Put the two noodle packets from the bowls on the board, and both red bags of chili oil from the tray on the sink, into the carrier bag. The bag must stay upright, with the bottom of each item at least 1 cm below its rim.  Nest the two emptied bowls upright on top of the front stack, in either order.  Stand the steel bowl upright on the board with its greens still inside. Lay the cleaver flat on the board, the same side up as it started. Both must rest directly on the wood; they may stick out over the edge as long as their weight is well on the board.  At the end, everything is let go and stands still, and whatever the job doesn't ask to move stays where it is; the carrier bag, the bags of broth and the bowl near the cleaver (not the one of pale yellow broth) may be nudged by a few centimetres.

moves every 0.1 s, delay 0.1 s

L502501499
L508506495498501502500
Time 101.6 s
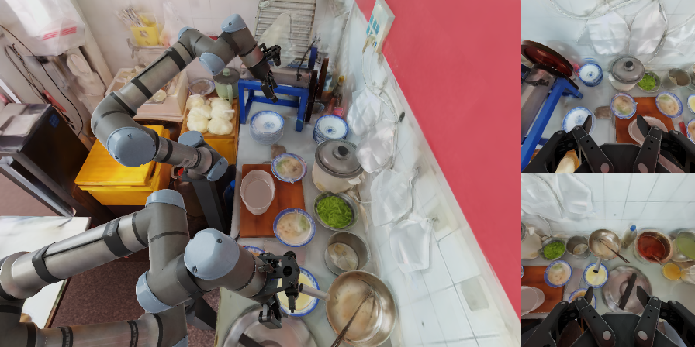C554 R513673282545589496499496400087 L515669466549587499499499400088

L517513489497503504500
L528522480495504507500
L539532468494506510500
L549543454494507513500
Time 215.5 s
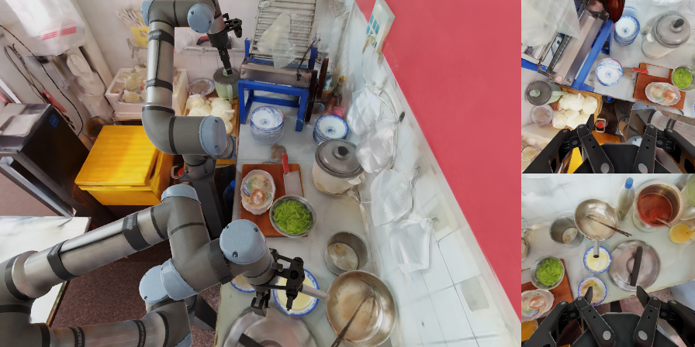C554 R506688289520598495473500404087 L464661501518598505526500404080

L492492509500496500500
L496496504
L498498502
hold
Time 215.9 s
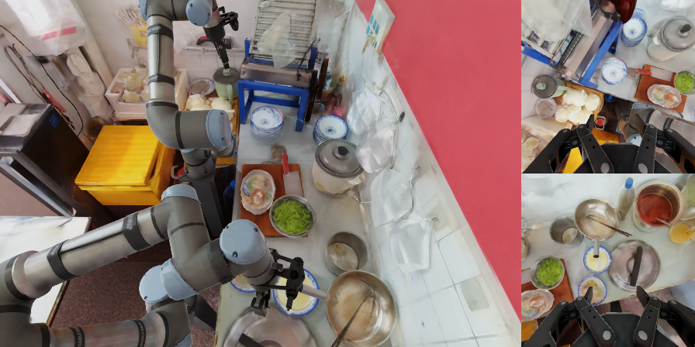C554 R506688289520598495473500404087 L461658505517598505532500405080

hold
hold
hold
hold
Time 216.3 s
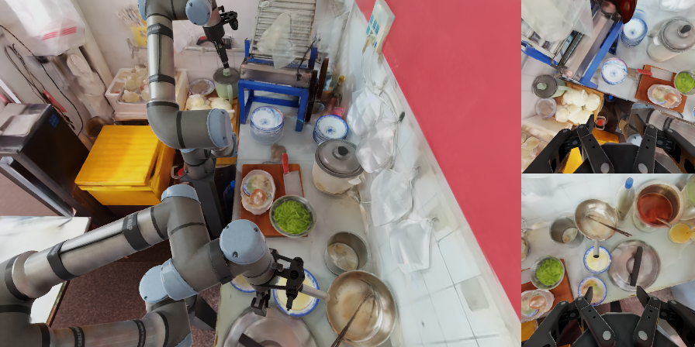C554 R506688289520598495473500404087 L461658505517598506532500405080

L499501506500498500500
L493504523500495500500
L482509550500489500500
L466516582501482500500
L446525612501475499500
L452522594501478499500
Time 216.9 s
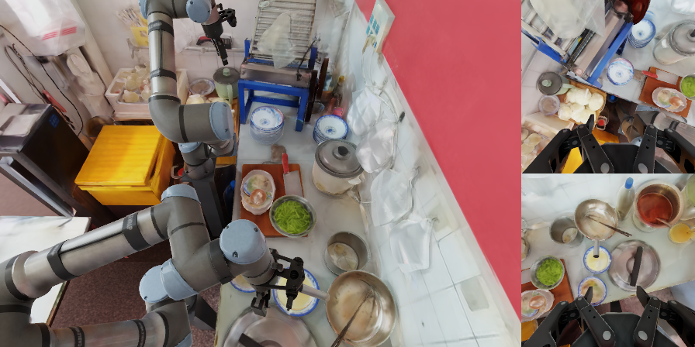C554 R506688289520598495473500404087 L457659515517598507539500408080

L432532610501473499500
L408543621501469499500
L421537598501474499500
L394550608501469499500
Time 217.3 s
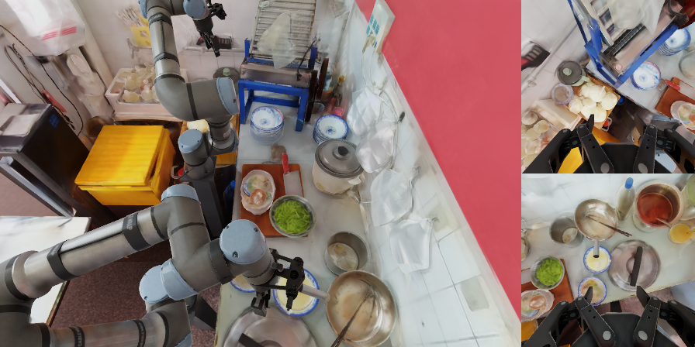C554 R506688289520598495473500404087 L442666542516598512558501419080

L418540577501477499500
L388554585501471499500
L412543562501478499500
L380560568502471499500
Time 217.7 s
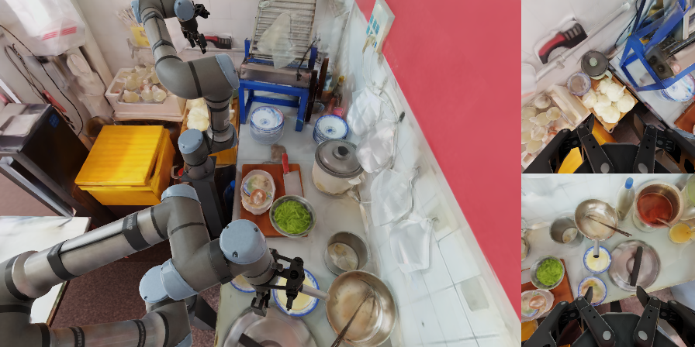C554 R506688289520598495473500404087 L420677565513598516575501434080

L406548549501478499500
L375565551502472499500
L403551536501478499500
L375568534502473499500
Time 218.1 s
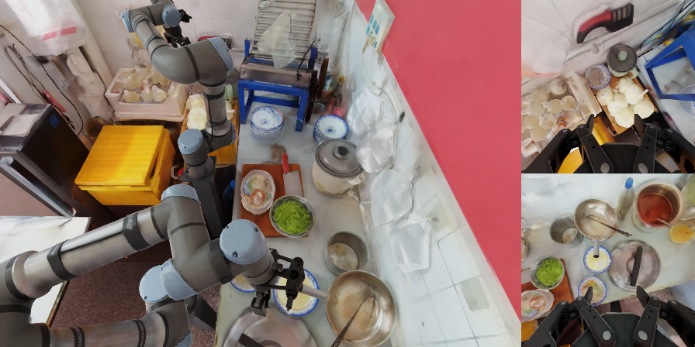C554 R506688289520598495473500404087 L394690579510597520587501451080

L404553523501479499500
L380568518502474499500
L409553510501480499500
L390565504501476499500
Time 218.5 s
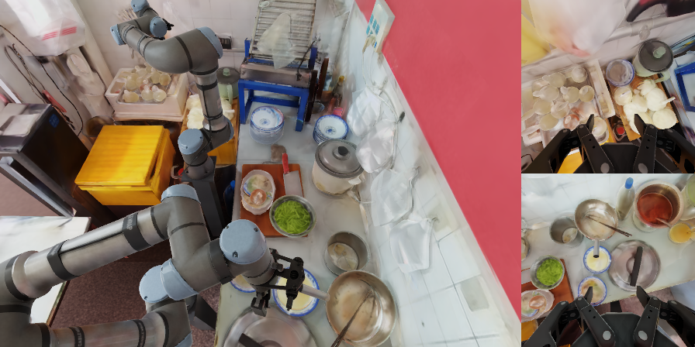C554 R506688289520598495473500404087 L368704586507597523595501469080

L382572495501474499500
L405559494501479499500
L406560488501479499500
L418554485501482500500
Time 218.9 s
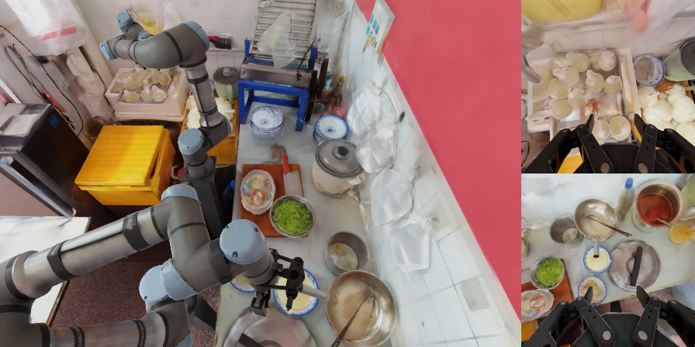C554 R506688289520598495473500404087 L342719586503597525599500488080

L434545485501485500500
L454532488501490500500
L472520492501494500500
L486511495500497500500
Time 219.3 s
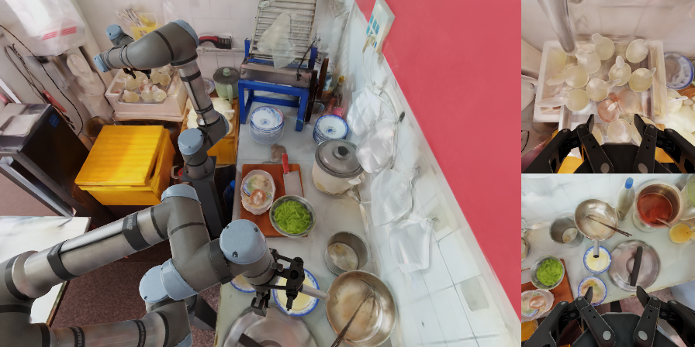C554 R506688289520598495473500404087 L326730583500597526600500500080

L493506497
L497504498
L498503499
L499502499
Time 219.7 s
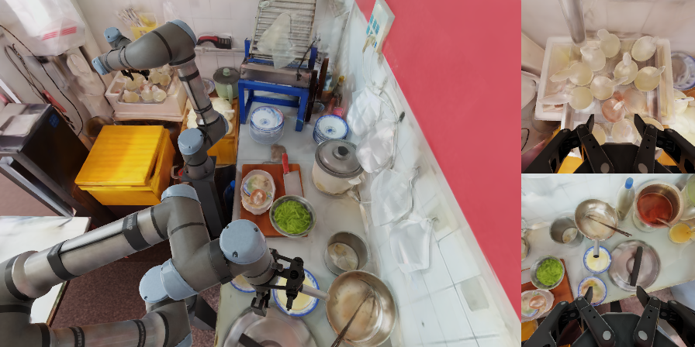C554 R506688289520598495473500404087 L323731583499597526600500502080

hold
hold
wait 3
L501505500500500500492
L501511500500500500492
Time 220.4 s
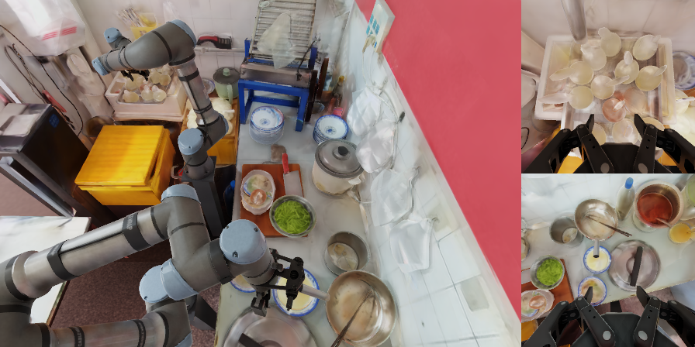C554 R506688289520598495473500404087 L323732582499597526600500502080

L501517500501500500492
L501518500
L502520500
L502521500
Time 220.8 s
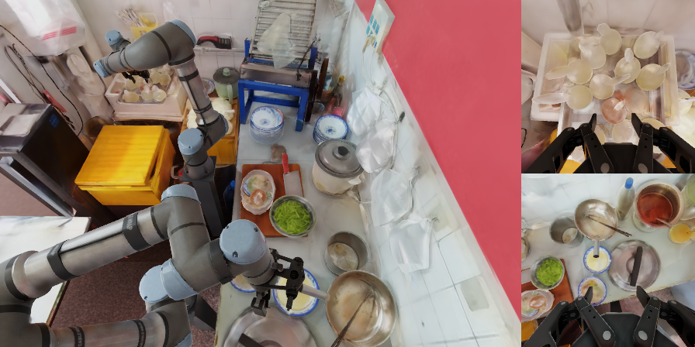C554 R506688289520598495473500404087 L323735582499597526600500502071

L502523500
L501521500
L501521500
L501522500
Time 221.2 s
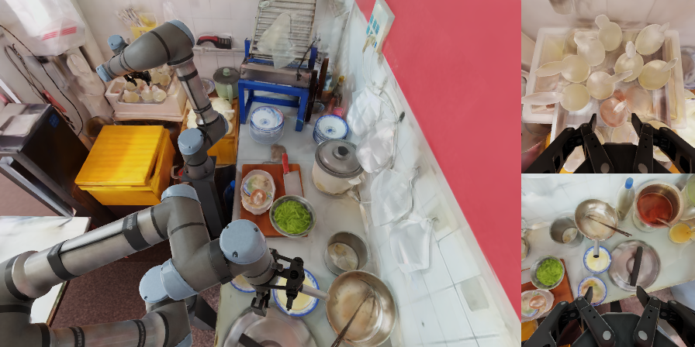C554 R506688289520598495473500404087 L323740582499596526600500502071

L500523500
L500521500
L500517500
L500514500
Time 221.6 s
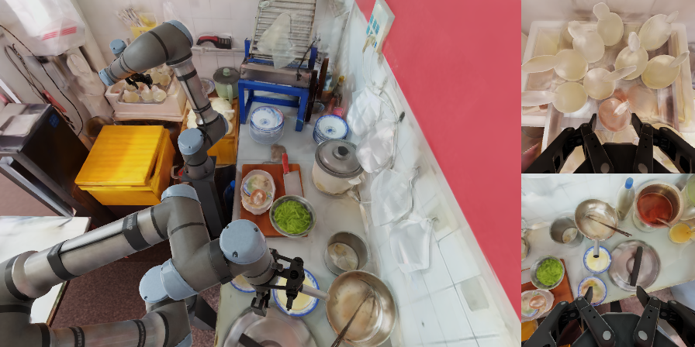C554 R506688289520598495473500404087 L324746582499596526600500502071

L500509500
L500506501
L500503501500500500460
L500502501500500500460
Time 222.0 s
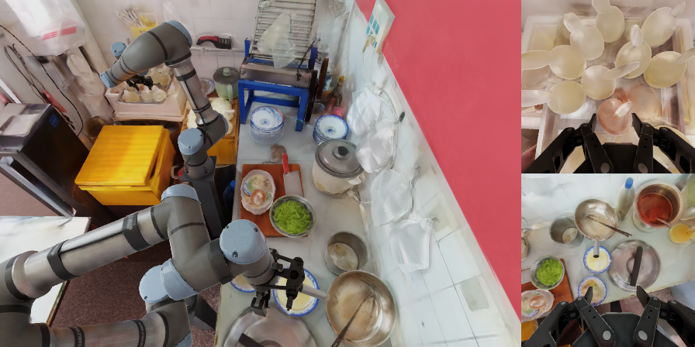C554 R506688289520598495473500404087 L323748582499596526600500503071

L500501501500500500460
hold
L500500500500500500460
L500500500500500500460
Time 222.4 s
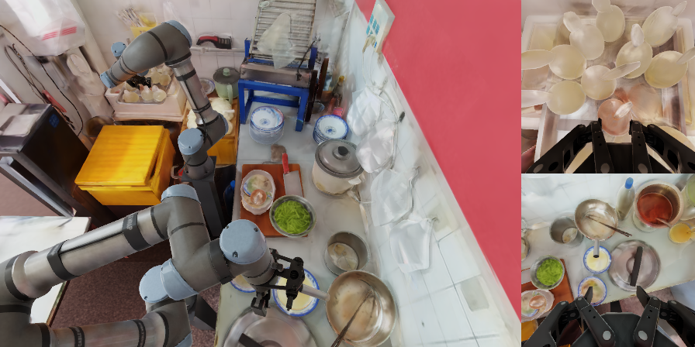C554 R506688289520598495473500404087 L323749582499596526600500503043

L500500500500500500460
L500500500500500500460
L500500500500500500460
hold
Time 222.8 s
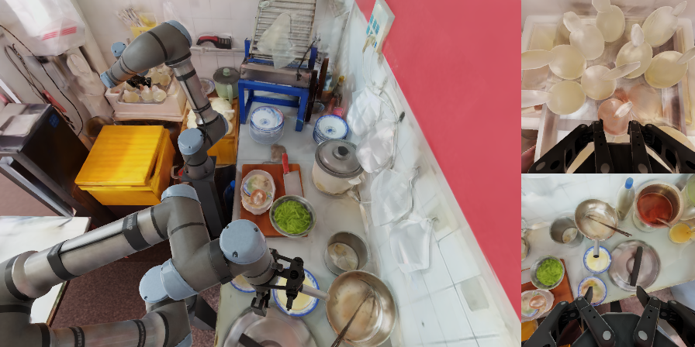C554 R506688289520598495473500404087 L323749582499596526600500503041

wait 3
L500491500
L500482500
L507461496
L512440493
L527432484499501500490
L540431476499502500490
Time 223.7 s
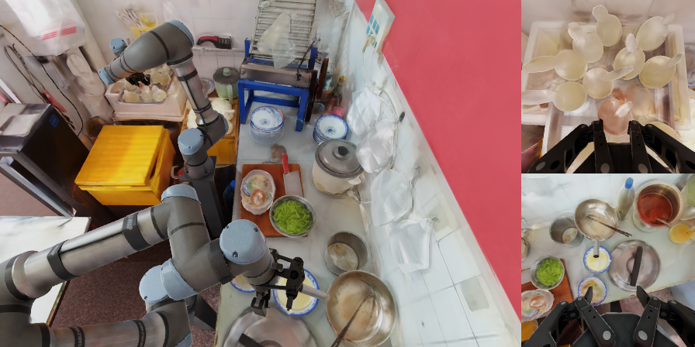C554 R506688289520598495473500404087 L325742581500597526600500503041

L552434469499503500490
L560439465499504500490
L548456471499503500490
L550457470499503500490
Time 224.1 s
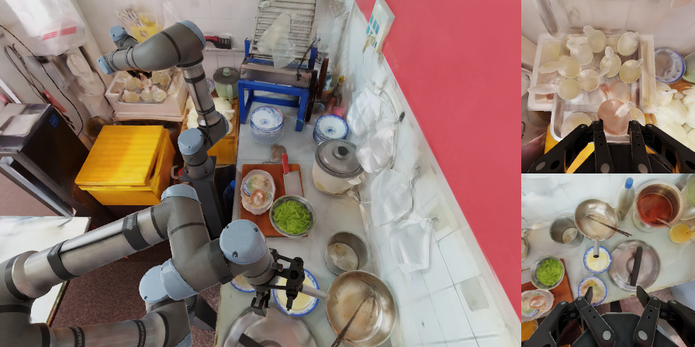C554 R506688289520598495473500404087 L336726575500597525600500501041

L552457469499503500490
L558453466499503501490
L563450463499504501490
L566448461498504501490
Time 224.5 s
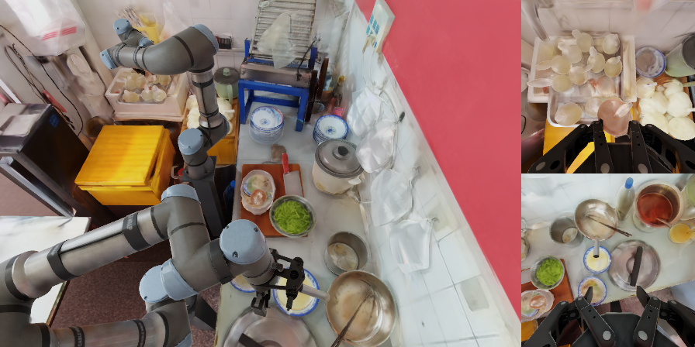C554 R506688289520598495473500404087 L348715567501597524600500498041

L551460469499503500490
L552460469499503500490
L553459468499503500490
L558454465499503500490
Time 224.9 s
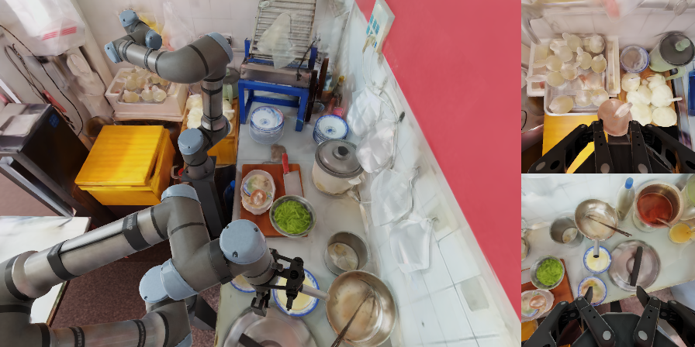C554 R506688289520598495473500404087 L362704559501597523600500495041

L563450462498504500490
L566448460498504500490
L551459470
L551459469
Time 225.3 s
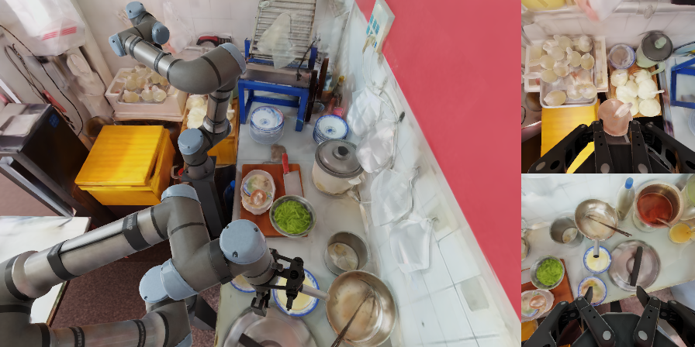C554 R506688289520598495473500404087 L376693551502598522600500492041

L553458468499503501490
L558453465499503501490
L563449462499503501490
L565447461499503501490
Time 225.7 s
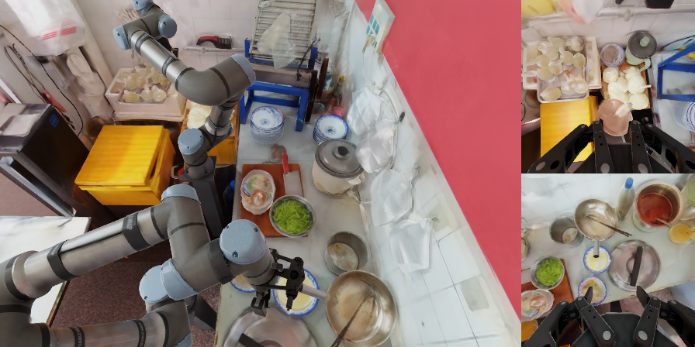C554 R506688289520598495473500404087 L389683543502598520599500490041

L550459470
L551458469499503500490
L552457468499503500490
L558453465499503500490
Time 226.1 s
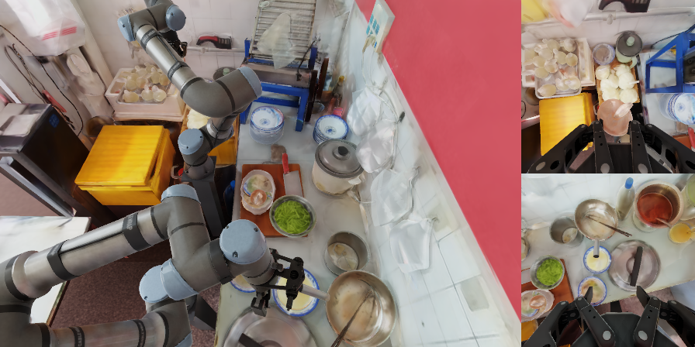C554 R506688289520598495473500404087 L403672535502598519599500488041

L563449462499504500490
L549460470
L551459469
L552458467499503500490
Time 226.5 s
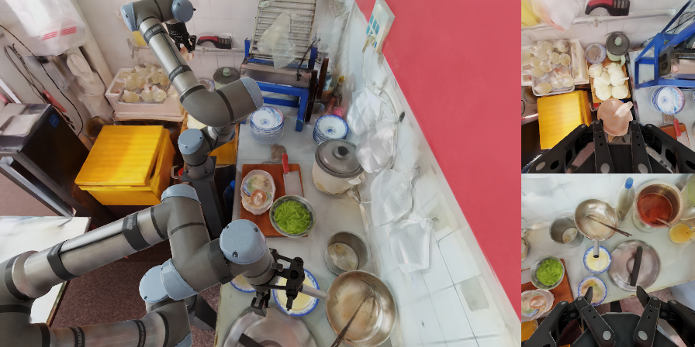C554 R506688289520598495473500404087 L416661527503598518599500485041

L558454464499503501490
L546463471
L532474479
L518484487
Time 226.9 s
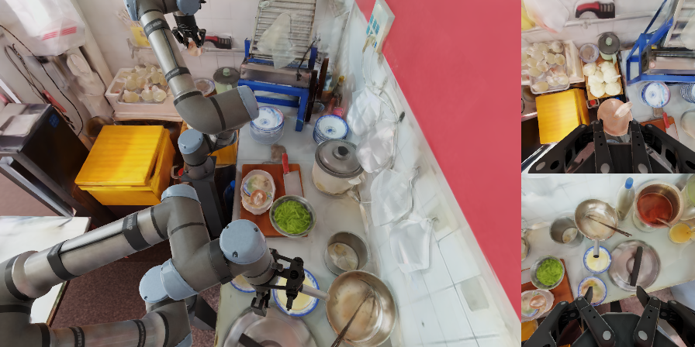C554 R506688289520598495473500404087 L429652520503598517598500482041

L509492493
L505495496
L502497498
L501498499
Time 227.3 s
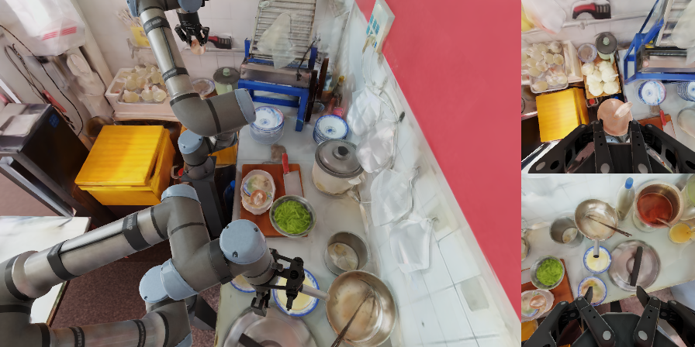C554 R506688289520598495473500404087 L432649518503599517598500482041

hold
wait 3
L501502501500501499490
L506506502500505499490
L514511505500510499490
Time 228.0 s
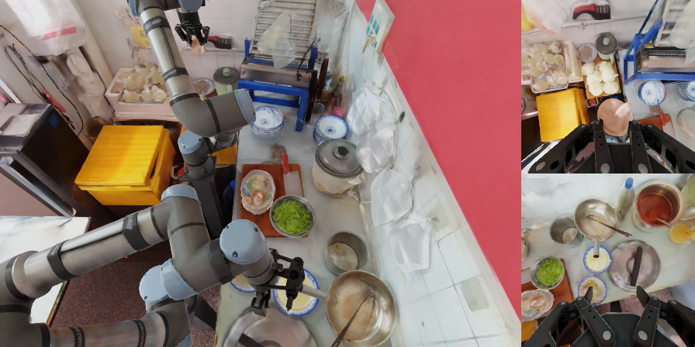C554 R506688289520598495473500404087 L432648518503598517598500482041

L524519507500517499490
L536527508500524499490
L548536508500531499490
L560544505500538499490
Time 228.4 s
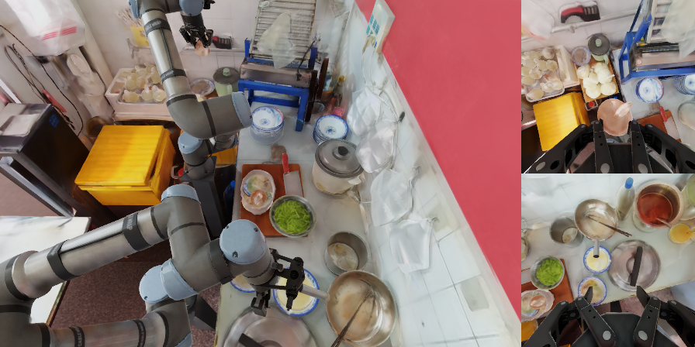C554 R506688289520598495473500404087 L437652519506598517595500470041

L572552500500544499490
L583559492500549499490
L593566481500554499490
L600572467500558499490
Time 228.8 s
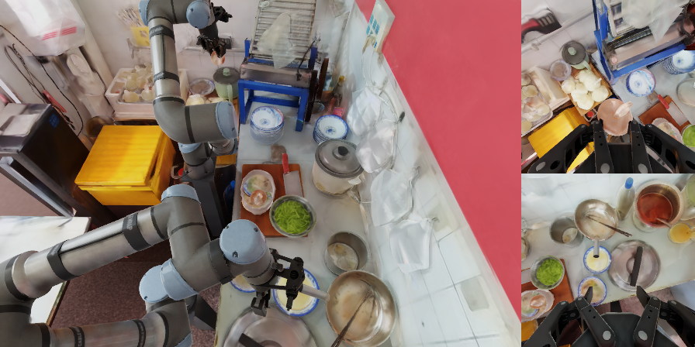C554 R506688289520598495473500404087 L453664519512598514579499439041

L578557470500545499490
L580560457500547499490
L580565443500550498490
L585573425500556498490
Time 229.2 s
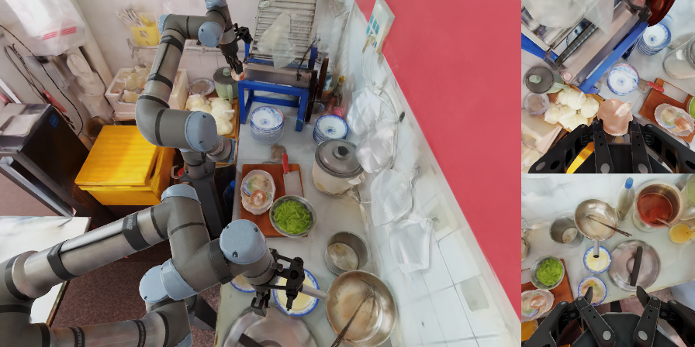C554 R506688289520598495473500404087 L474679512517598508547499411041

L567559436500545498490
L564564422499548498490
L558567408499551498490
L543554424499540499490
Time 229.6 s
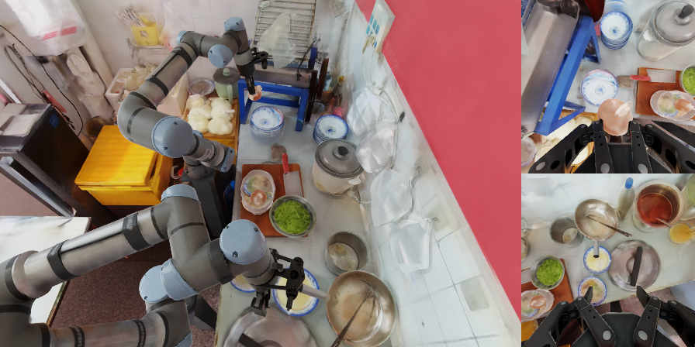C554 R506688289520598495473500404087 L492694496521598500506499400041

L539560410499545498490
L531563399500547498490
L523569385499552498490
L515555406500541498490
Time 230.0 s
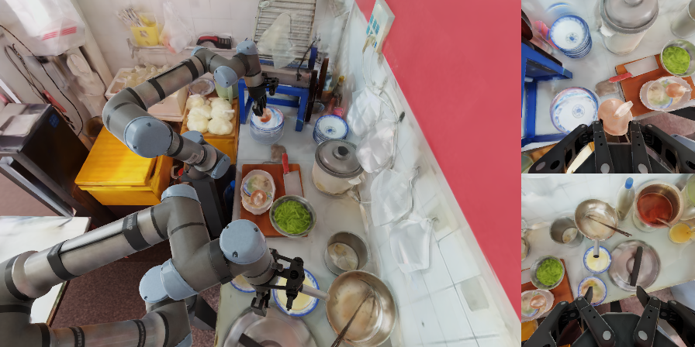C554 R506688289520598495473500404087 L503708474521598492469499405041

L505556402499542498490
L495555402499541498490
L487556399499543498490
L479555401499542498490
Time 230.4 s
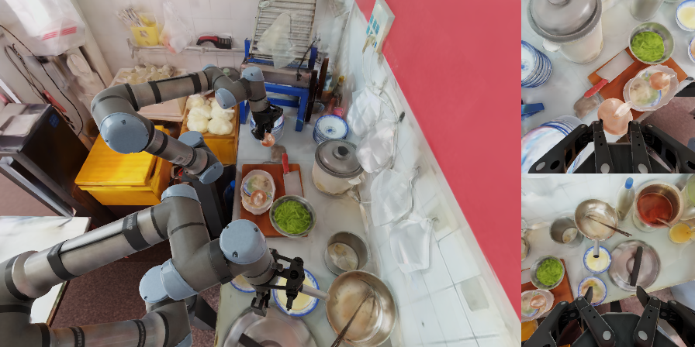C554 R506688289520598495473500404087 L505722450518597484437499423041

L474551409499539498490
L472544422499534499490
L473535437499528499490
L479526455499520500490
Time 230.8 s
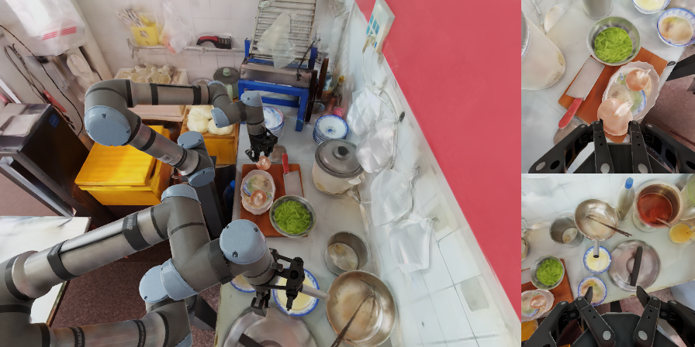C554 R506688289520598495473500404087 L500734428513597479415500447041

L485517471499513500490
L491510483499507500490
L495506491499504500490
L497503495
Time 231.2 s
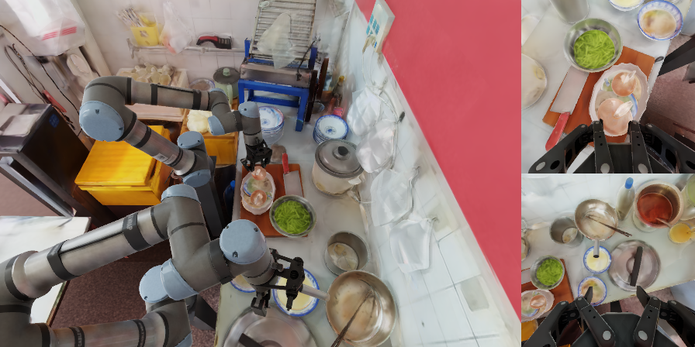C554 R506688289520598495473500404087 L496739420511597476409500459041

L498502498
L499502499
hold
hold
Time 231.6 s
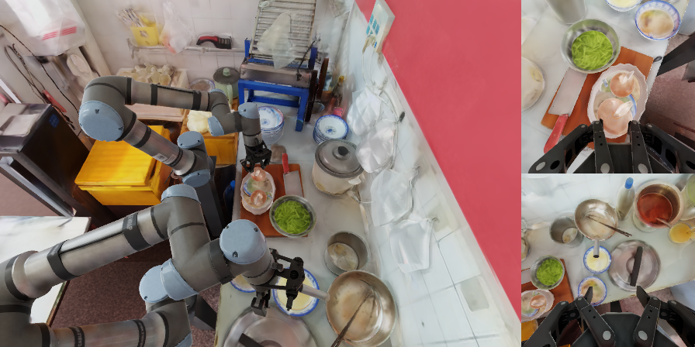C554 R506688289520598495473500404087 L496739419510596476408500460041

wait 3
L500506500
L500512500
L500517500
L500515500
